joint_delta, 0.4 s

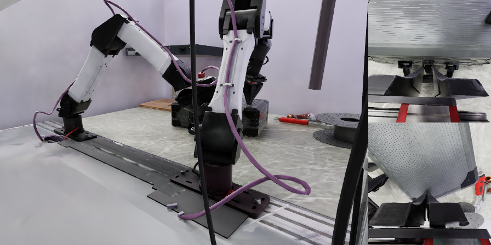R joints 16 124 115 -70 -19 -55, 424 -155 116, 9 38 -92, 96 -28 -2, 0. L joints -67 128 89 -31 -64 -69, 305 -65 42, 89 21 -41, 23 -97 1, 27. Camera -373 -551 264, 73 64 -26, 66 -75 -1

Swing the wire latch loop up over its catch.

R502503493502508501501 L516504485549506533496
